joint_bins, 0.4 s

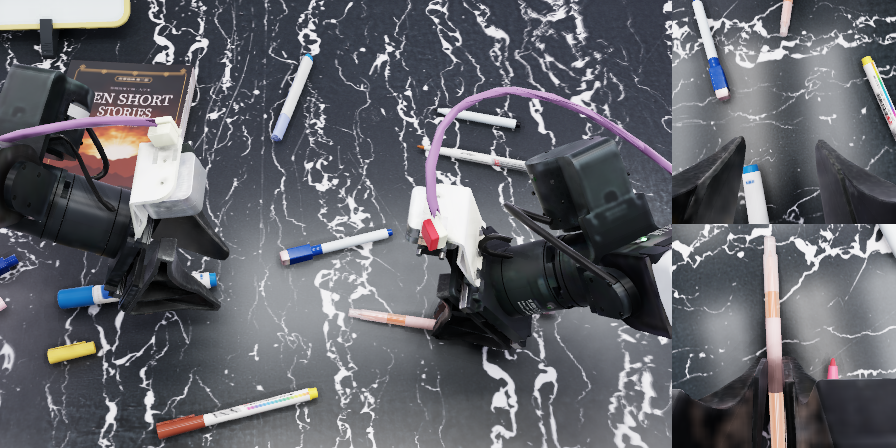R joints 25 79 27 -2 -39 -40, 216 -109 19, 15 75 -64, 98 -20 1, 8. L joints -17 90 45 -22 62 62, 240 94 68, -6 -90 -43, -100 6 2, 48. Camera -117 -2 701, 54 -2 -84, -2 -100 1

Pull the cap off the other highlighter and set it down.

128 112 142 104 124 129 0 123 128 125 140 126 117 140
